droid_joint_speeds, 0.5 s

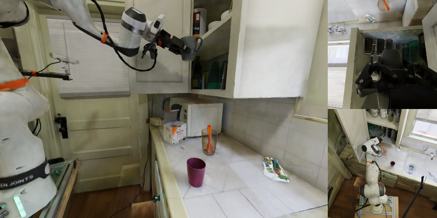R joints -8 -15 11 -116 -52 151 63, 664 1 554, 81 -36 -46, 40 91 0, 75. Camera 260 -535 384, 44 88 -18, 90 -44 -1

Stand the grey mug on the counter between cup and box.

[-0.13, 0.03, 0.13, -0.16, -0.35, -0.07, 0.49, 0.60]
